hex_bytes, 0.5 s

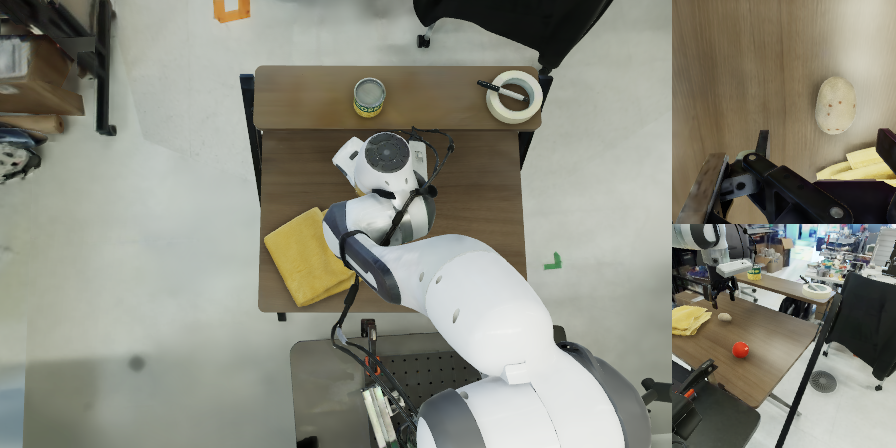R 77 1030 220, 0 100 0, 4 0 -100, 90. Camera 1095, 0 99 16, 100 0 0

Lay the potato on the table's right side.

8348479418107F97D6000
